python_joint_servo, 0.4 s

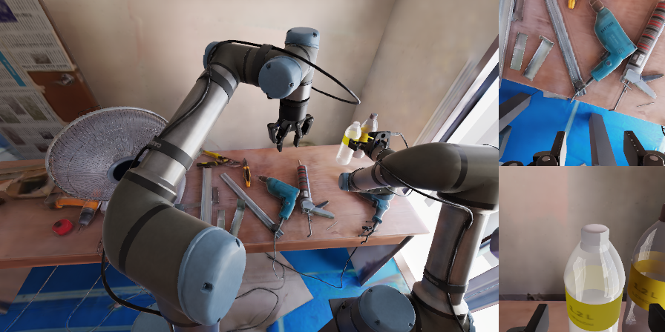R joints -101 -123 -113 34 101 -4, 704 -523 215, 94 0 -33, 1 -100 0, 87. L joints -121 -103 -57 -111 89 312, 412 -92 456, 0 0 -100, 30 -96 0, 55. Camera -129 59 929, 70 -4 -71, -7 -100 -1
right.servo_j([-1.756, -2.140, -1.972, 0.601, 1.763, -0.073])
right.gripper.move(0.087)
left.servo_j([-2.104, -1.795, -1.004, -1.946, 1.560, 5.451])
left.gripper.move(0.055)

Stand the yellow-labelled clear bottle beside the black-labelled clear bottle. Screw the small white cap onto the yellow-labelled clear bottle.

finish()
